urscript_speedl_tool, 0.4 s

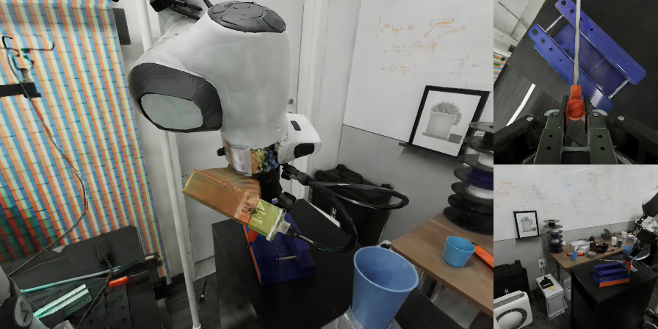R 19 283 393, 5 92 40, 85 17 -51, 18. Camera 446, -1 41 91, 100 2 0

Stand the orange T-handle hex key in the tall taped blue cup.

speedl(in_tool([0.041, 0.033, -0.113, -0.13, -0.64, 0.02]), a=5)
rq_move(255)
